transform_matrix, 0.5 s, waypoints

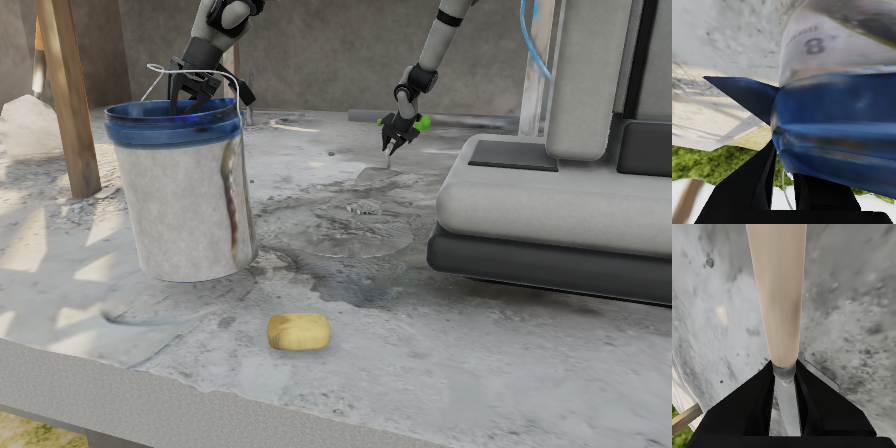R 418 -451 85, 44 -30 -85, -87 11 -49, 21. L 635 260 281, 38 31 -87, -70 71 -6, 16. Camera 97 1037 429, 29 -89 -35, -95 -31 0
right matrix: -0.240 -0.867 0.437 0.418 -0.948 0.112 -0.298 -0.451 0.209 -0.486 -0.848 0.085; gripper: 0.021
left matrix: -0.598 -0.703 0.385 0.635 -0.634 0.709 0.309 0.260 -0.490 -0.059 -0.870 0.281; gripper: 0.016

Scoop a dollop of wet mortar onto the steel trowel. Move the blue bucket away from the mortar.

right matrix: -0.239 -0.867 0.437 0.418 -0.946 0.106 -0.307 -0.454 0.219 -0.486 -0.846 0.088; gripper: 0.000
left matrix: -0.598 -0.703 0.385 0.635 -0.634 0.709 0.308 0.259 -0.490 -0.060 -0.870 0.281; gripper: 0.000
